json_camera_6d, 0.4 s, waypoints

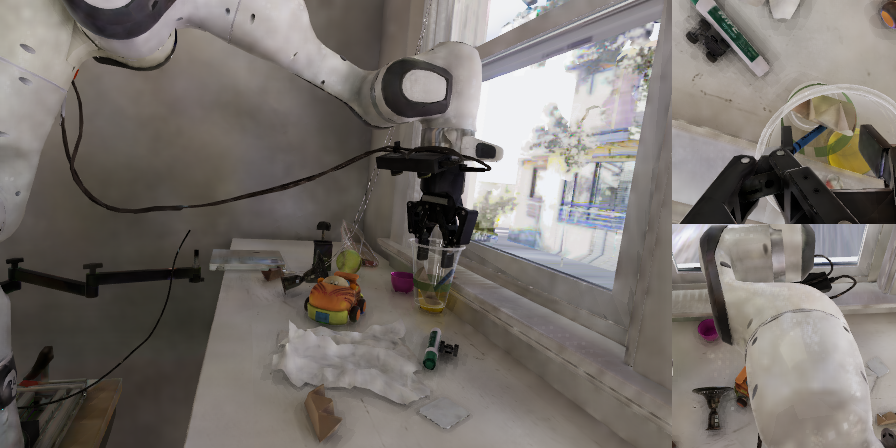R 170 60 671, -7 99 14, -53 -15 83, 53. Camera 255, 8 -99 -14
{"arm": {"position": [0.170, 0.060, 0.671], "rotation": [-0.846, 0.018, -0.533, -0.529, -0.152, 0.835], "gripper": 0.053}}

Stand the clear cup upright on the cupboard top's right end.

{"arm": {"position": [0.168, 0.046, 0.666], "rotation": [-0.849, 0.007, -0.529, -0.524, -0.152, 0.838], "gripper": 0.054}}
